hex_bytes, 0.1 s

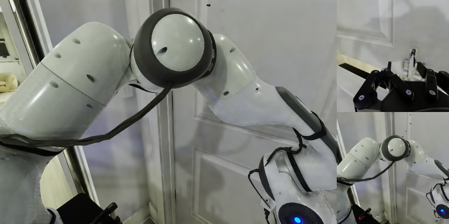R 474 477 393, 67 45 58, 28 -89 36, 68. Camera 738, -1 40 92, 100 3 0

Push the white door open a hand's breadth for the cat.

7F980074D7FE8047F2006
